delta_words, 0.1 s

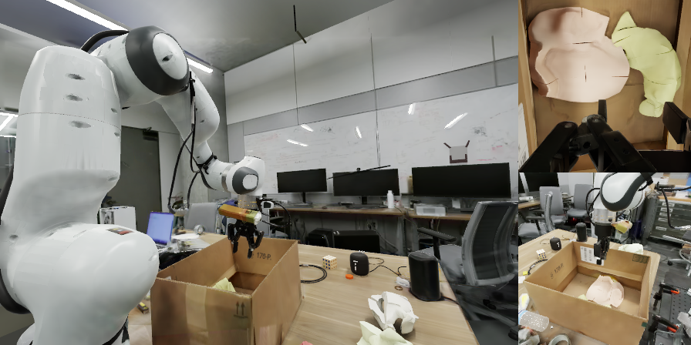R -79 266 778, -18 98 7, -91 -19 36, 55. Camera 538, 0 -3 100, 100 6 0

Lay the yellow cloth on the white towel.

R left 18 down 32 away 35 cw 1 open 1
